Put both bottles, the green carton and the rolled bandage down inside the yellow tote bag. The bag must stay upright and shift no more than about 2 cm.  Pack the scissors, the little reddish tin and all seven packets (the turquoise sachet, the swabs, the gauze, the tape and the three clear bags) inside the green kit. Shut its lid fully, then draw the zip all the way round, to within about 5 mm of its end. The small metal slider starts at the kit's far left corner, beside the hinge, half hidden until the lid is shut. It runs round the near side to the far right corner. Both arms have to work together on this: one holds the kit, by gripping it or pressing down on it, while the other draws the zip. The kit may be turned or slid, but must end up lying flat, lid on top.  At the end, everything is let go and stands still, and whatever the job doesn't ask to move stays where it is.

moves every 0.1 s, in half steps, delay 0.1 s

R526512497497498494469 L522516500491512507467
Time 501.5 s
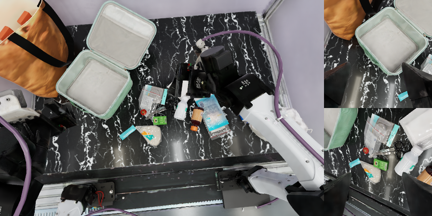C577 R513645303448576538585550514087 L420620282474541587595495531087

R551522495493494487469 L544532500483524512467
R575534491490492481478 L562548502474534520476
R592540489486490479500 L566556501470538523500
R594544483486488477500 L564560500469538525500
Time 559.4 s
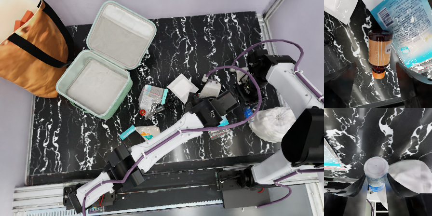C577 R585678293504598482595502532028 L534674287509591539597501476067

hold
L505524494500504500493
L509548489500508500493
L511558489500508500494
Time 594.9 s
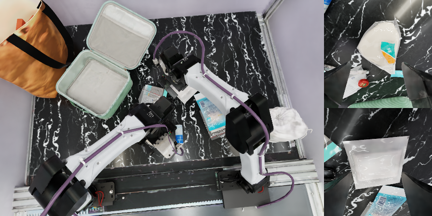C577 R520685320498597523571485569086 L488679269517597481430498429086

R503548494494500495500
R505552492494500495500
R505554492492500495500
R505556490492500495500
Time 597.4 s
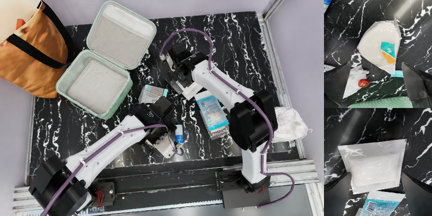C577 R526687325498597525573484566086 L488679269517597481430498429086

R491510507498494502500
R491510507498494502500
R491510507
R494512503
R496516498
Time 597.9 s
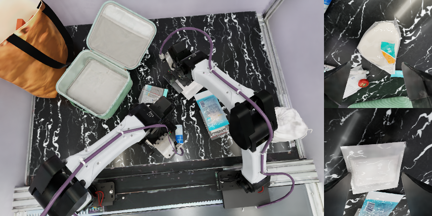C577 R525686327497596526572484567086 L488679269517597481430498429086

R500516496
R500510498
R500508496
R500508498
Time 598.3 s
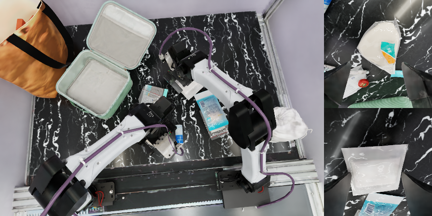C577 R525687327497597525571485568086 L488679269517597481430498429086

R500508498
R500508496
R500508496
R502512498494500503500
R504516500489500509500
R506518503485500513500
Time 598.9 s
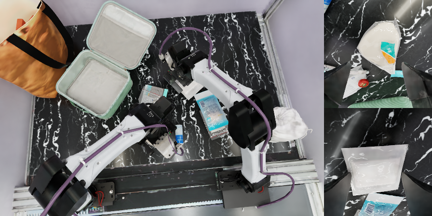C577 R525687327496597524572486568086 L488679269517597481430498429086

R508520503484500515500
R508520503484500515500
R508522505486500515500
R506518505489498509500
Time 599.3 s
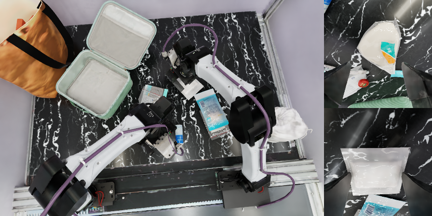C577 R525689327488598516573498568086 L488679269517597481430498429086

R506516503493498505500
R506514499
R507516495
R507516495496498500492
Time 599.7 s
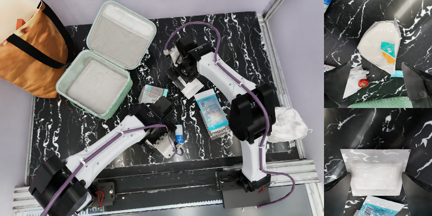C577 R525689328485598515573501568086 L488679269517597481430498429086

R507516495496498500492
R507516495496498500493
R507516495
R505496494
R505476494496498500504
R505448494
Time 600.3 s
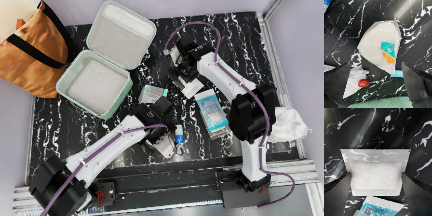C577 R525689328485598515573501568085 L488679269517597481430498429086

R505420494
R505424494
R505442490
R508464483
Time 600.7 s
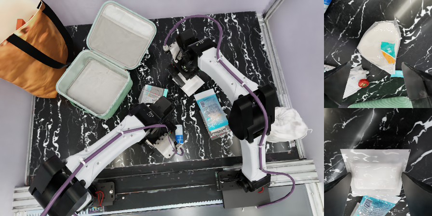C577 R525683329485598514573501568085 L488679269517597481430498429086

R510470485
R505470488
R505470492
R503470494
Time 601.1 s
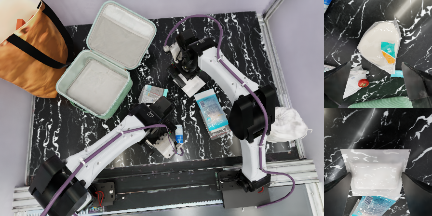C577 R526683328486598512573502568085 L488679269517597481430498429086

R500470498
R500472502
R498474504506500505500
R498482504
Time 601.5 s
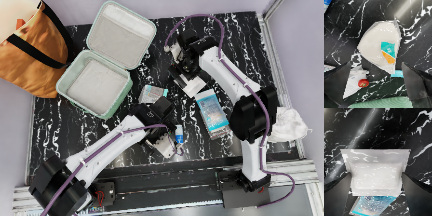C577 R526681327486598511573502569085 L488679269517597481430498429086

R498496502
R500508500
R500512500498500498490
R500512500498500498504
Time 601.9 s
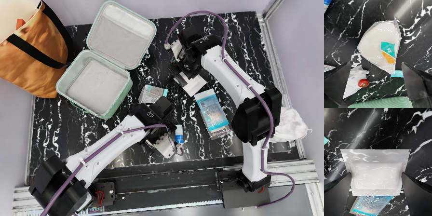C577 R526678327484598513573502569085 L488679269517597481430498429086

R500512500
R500512500
R500510500
R500510500
R500510500
R500510500
R500510500
R500508500
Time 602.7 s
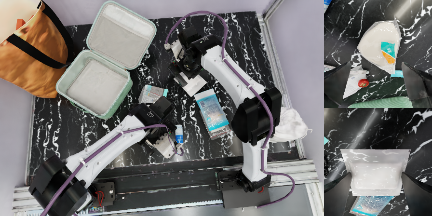C577 R526678327485598513573502569085 L488679269517597481430498429086

R500506500
hold
hold
hold
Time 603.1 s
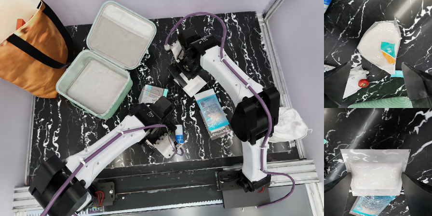C577 R526679327485598512573503569085 L488679269517597481430498429086

L498506498
L498512498
L496516496
L496520496
L496520496
L498520498
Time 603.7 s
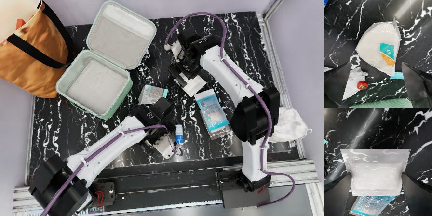C577 R526679327485598512573503569085 L488681268517597481430498429086

L498522496
L498524496
L496524496
L498524496
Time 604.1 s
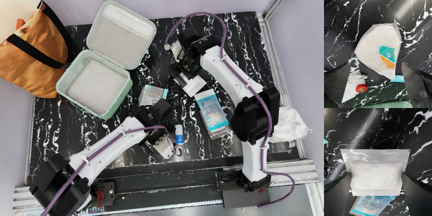C577 R526679327485598512573503569085 L488683268517597481430498429086

L498524498
L498522498
L498524498
L498524498
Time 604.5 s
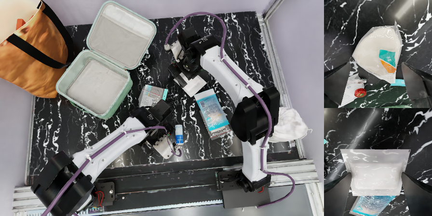C577 R526679327485598512573503569085 L488685268517597481430498429086

L498522498
L498524498
L498524498
L498522498
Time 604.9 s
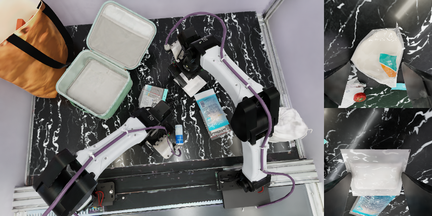C577 R526679327485598512573503569085 L488688268517597481430498429086

L498524496
L500500500
hold
L500498500
hold
L502498502500500500460
L502500502502500498460
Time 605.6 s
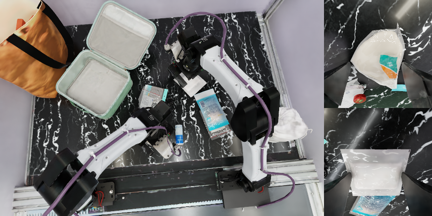C577 R526679327485598512573503569085 L488688268517597481430499429086

L502500502502500498460
L502500502500500498460
L500500500500500500460
L500498500500500500460
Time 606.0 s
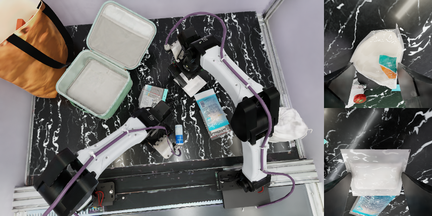C577 R526679327485598512573503569085 L488688268517597481430499429069

L500484500
L500466500
L502442500
L502418502
L500426498
L494442495
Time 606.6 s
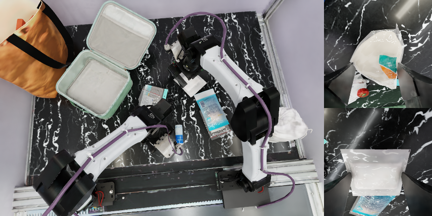C577 R526679327485598512573503569085 L489684269518597481430499429069

L491466489
L491478489
L495480493
L496480496
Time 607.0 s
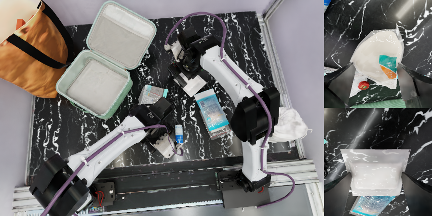C577 R526679327485598512573503569085 L488680269518597481430499429069

L498480498
L500482500
L502488502
hold
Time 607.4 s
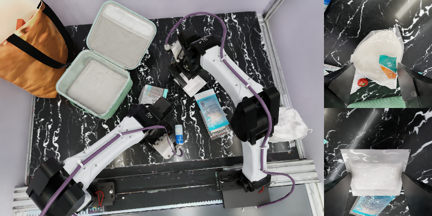C577 R526679327485598512573503569085 L488678268518597481430499429069

hold
L500504500
L500504500
L500504500
L500504500
L500504500
L500504500
L500504500
L500504500
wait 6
R519486488504508502500 L486482515500496500490
R536472477508516503500 L471462529500490500490
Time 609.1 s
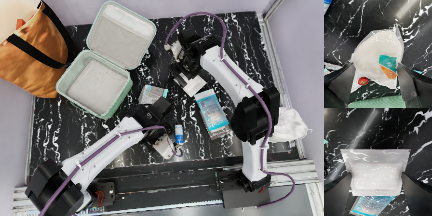C577 R526679327485598512573502569085 L488677268518597482430499429069

R547464469510520503500 L464448537500490500490
R557452467512524503500 L451436547500486500490
R563454472516528502500 L443432545498488502490
R561468470512528501500 L444436537498490502490
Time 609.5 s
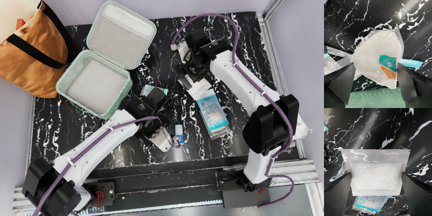C577 R531673323484597518577501564085 L484672275520597484435501424069

R566472462510528499500 L440444536498490502490
R570470463510530499500 L438454534496490504490
R566474462508528499500 L443462531496492504490
R570470463510530499500 L442468536496490504490
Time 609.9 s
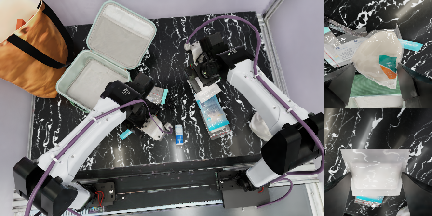C577 R540666317485595526584499554085 L477664282522597486441502420069

R570468461512532501500 L442480536494488503490
R555486467508526499500 L453494524494492503490
R560482466508528499500 L451498525494490503490
R562480466510530499500 L451498529494490503490
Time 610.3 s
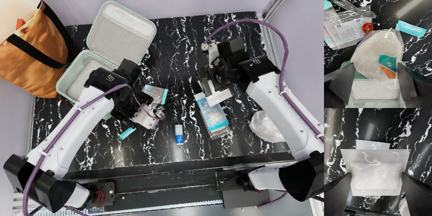C577 R548658312487593535590497543085 L470660289523597488447502416069

R558492466504526498500 L457498528494492503490
R564484462506530499500 L450500537496490504490
R566480460508530499500 L448502535494490503490
R560494458502526498500 L455502530496492502490
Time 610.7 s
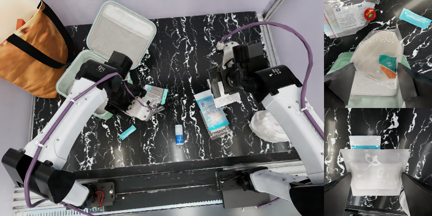C577 R555652309489590543594496533085 L464660294523597489452502412069

R567488456504528498500 L450502533496490502490
R569484455504530498500 L449502531494488501490
R561496454498526498500 L459500528496490502490
R565492450500528498500 L452502533494488501490
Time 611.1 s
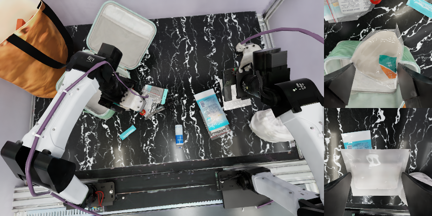C577 R564645304493586551598495521085 L458660300524597491458502409069

R565490448500530498500 L448502533494488501490
R557502453496526498500 L455502530494490501490
R561498452498528498500 L446504535494490501490
R561498454498530500500 L440502538494488501490
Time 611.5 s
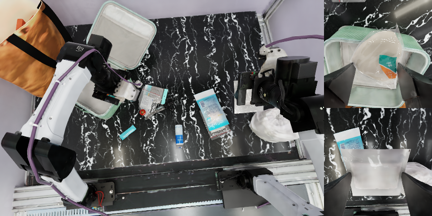C577 R572638299498582557600496509085 L451660307525597493464502407069

R554506459496526500500 L448502533494492501490
R559500454498528500500 L447506529494490501490
R561496452498526500500 L452510521492490501490
R561498454496526502500 L460508520492490501490
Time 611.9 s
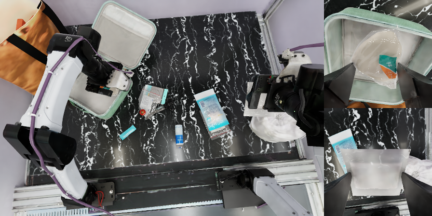C577 R578634294504579561600497498085 L445660313525597494470503405069

R563492450498526502500 L462520516494492501490
R561488452500524504500 L465532509492494501490
R548490463500520504500 L474532503492496501490
R548480463502518504500 L480546502494498501490
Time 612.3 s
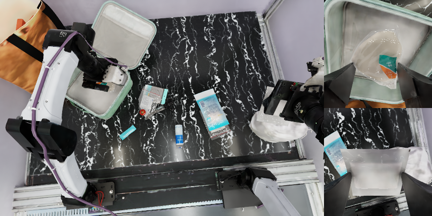C577 R589629287513577562598498483085 L440662317525597495474502403069

R550470465506518505500 L484560502
R545474472504516504500 L486554503
R528486483502508502500 L487560507
R502500496 L489560513
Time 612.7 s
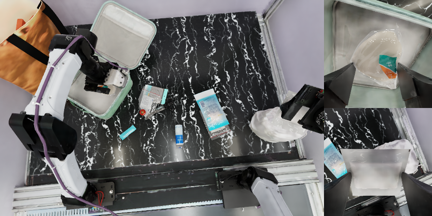C577 R599624281522574564594500467085 L439669317525596491475498403069

R496510504496494504500 L487554509
R497510506496494502500 L489550511
R497510506496496502500 L489544511
R499510506 L487544509
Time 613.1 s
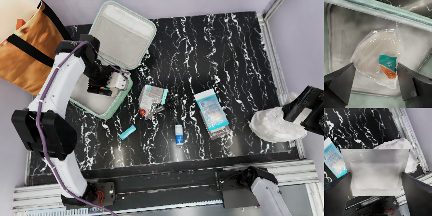C577 R599623280521574564595501468085 L439676317525596492475498403069

R499510506 L487542505
R502508504 L487534507
R500506504 L488534503
L488534503
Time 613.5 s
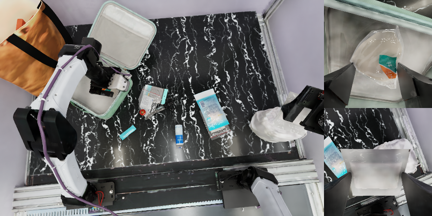C577 R599624280520575563595501469085 L439680318525597493475500403069

L488536499
L488536499
L488532499
L488526499
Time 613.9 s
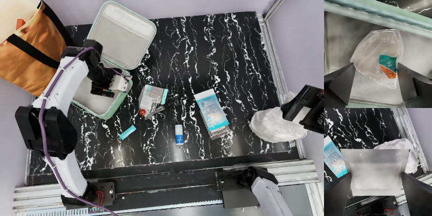C577 R599624281520575563595501469085 L439683318525597494475500403069

L488520499
L486516497498500502519
L486516495496500502519
L486516495496500502518
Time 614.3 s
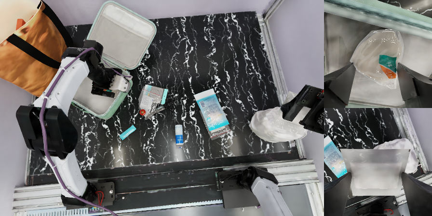C577 R599624281520575563595501469085 L439684318525597494475501403077

L488514495
L490510495
L496504498
hold
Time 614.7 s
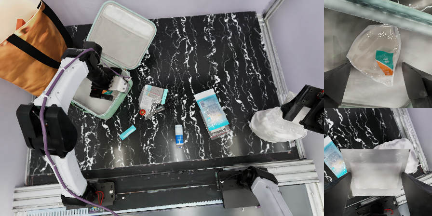C577 R599624281520575563595501469085 L438686318525596493475499403086

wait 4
L500466500
L502434500
L502402500
L500384496
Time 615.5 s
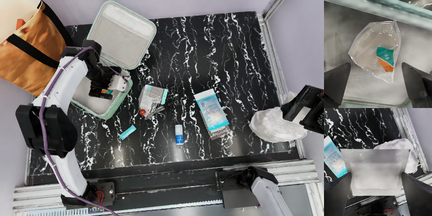C577 R599624281520575563595501469085 L438683319525597493475500403086

L504382484
L505384474494500499500
L520408460490488503469
L537432449485476505469
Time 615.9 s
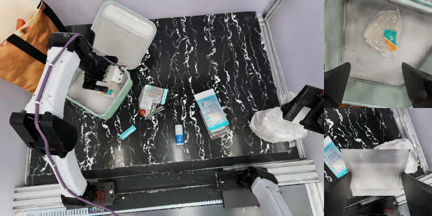C577 R599624281520575563595501469085 L438667321525597497475503403082

L556462437481462508478
L577466435483452508500
L585466436487446511500
L583464436489440511500
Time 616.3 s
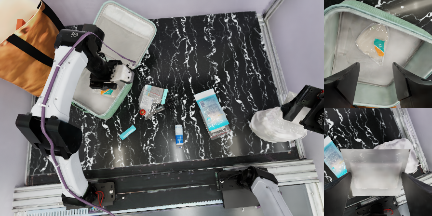C577 R599624281520575563595501469085 L446665315522597490488493401056

L556460457497452508500
L554462461499450508500
L560466462501446508500
L566468458503440510500
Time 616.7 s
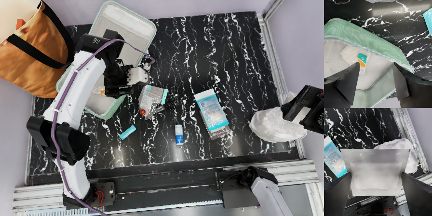C577 R599624281520575563595501469085 L456664307518598487508486401056

L577466457503438508500
L583464458505438509500
L578464460507434509500
L577466457507434509500
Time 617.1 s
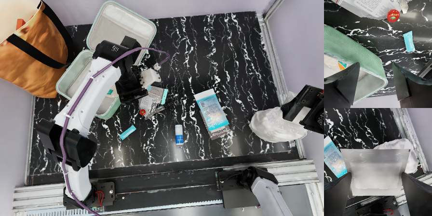C577 R599624281520575563595501469085 L467664300513598488533484407056

L579468456505434509500
L581466458507434507500
L583468458507432507500
L582470462507432507500
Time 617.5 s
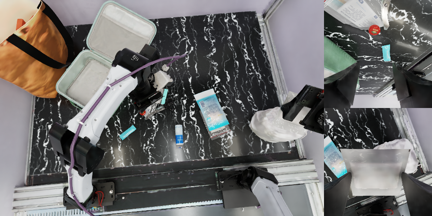C577 R599624281520575563595501469085 L478664292509599489557486419056

L582474464507432507500
L582480468505434507500
L576494465501434508500
L576510461501434508500
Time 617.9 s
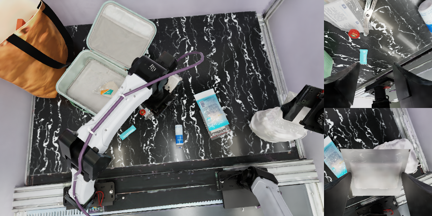C577 R599624281520575563595501469085 L490661287507600494577490437056

L577520457501432510500
L579526458503432508500
L576534459505434509500
L555530477505448507500
